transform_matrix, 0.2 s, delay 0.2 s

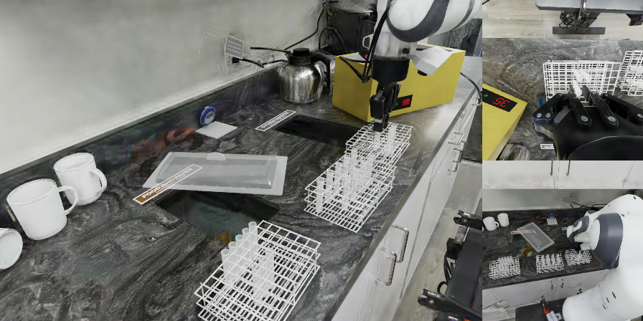R 433 -64 74, 0 -1 -100, -14 99 -1, 27. Camera 105 671 414, 66 -57 -49, -68 -73 -7
matrix: -0.990 -0.143 -0.001 0.433 -0.143 0.990 -0.011 -0.064 0.003 -0.011 -1.000 0.074; gripper: 0.027

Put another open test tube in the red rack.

matrix: -0.989 -0.147 -0.001 0.435 -0.147 0.989 -0.004 -0.063 0.001 -0.003 -1.000 0.072
